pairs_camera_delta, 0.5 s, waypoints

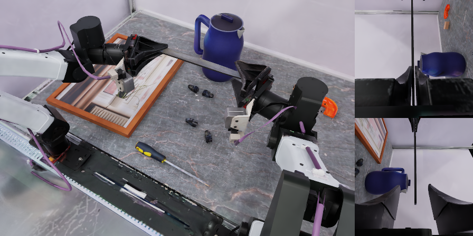R 144 -104 665, -75 -50 42, -1 -63 -77, 57. L -38 -184 728, 99 8 -7, 0 64 77, 5. Camera 716, 0 -62 -78

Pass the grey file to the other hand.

R: position x=+0 y=+0 z=+0 rotation rx=+0.4 ry=-0.6 rz=+0.5 grip=-57 | L: rotation rx=+0.0 ry=+0.0 rz=-0.2 grip=-5
